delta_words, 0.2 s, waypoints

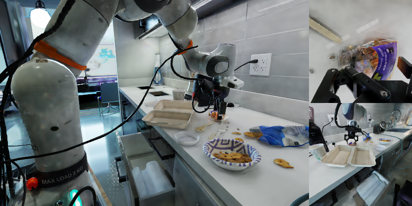R 315 270 796, 1 98 20, 12 -20 97, 76. Camera 290, -1 24 97, 100 4 0

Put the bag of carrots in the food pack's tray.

R right 2 down 3 away 1 tipaway 1 tipright 1 open 1
